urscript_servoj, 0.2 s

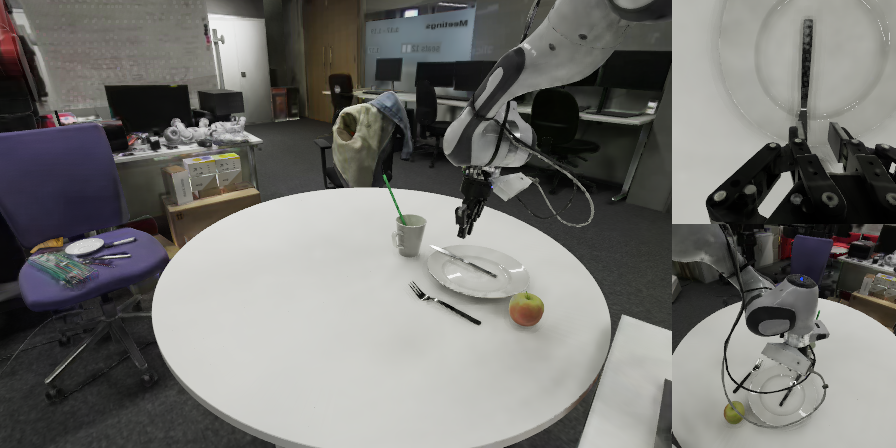R joints -10 27 -19 -119 22 148 -45, 524 -293 113, 9 1 -100, 2 100 1, 29. Camera 174 563 555, 63 -65 -43, -72 -69 -2
servoj([-0.1804, 0.4683, -0.3370, -2.0840, 0.3875, 2.5811, -0.7824])
rq_move(172)

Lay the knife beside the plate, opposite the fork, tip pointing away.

servoj([-0.1471, 0.5071, -0.3759, -2.0592, 0.3187, 2.5263, -0.7215])
rq_move(174)
